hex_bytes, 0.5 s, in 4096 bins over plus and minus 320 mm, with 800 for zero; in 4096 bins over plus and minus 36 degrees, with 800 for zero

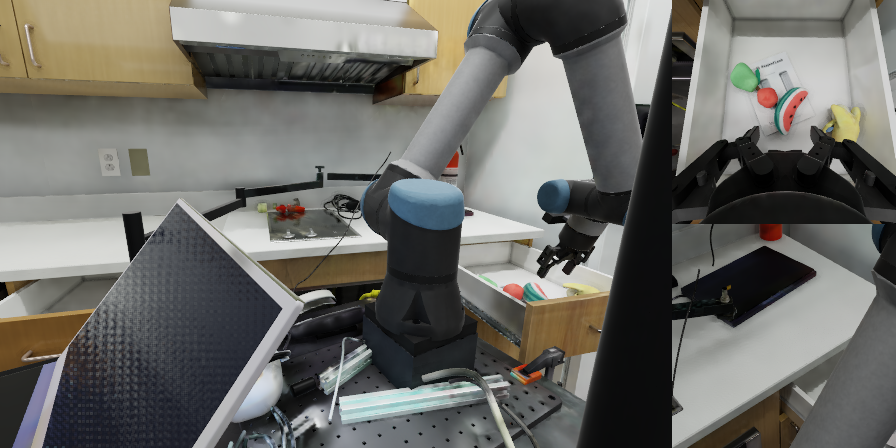R 603 343 830, -8 93 37, 97 -1 25, 80. Camera 503, 0 24 97, 100 0 0

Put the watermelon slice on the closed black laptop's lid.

8168009F87D6800865100
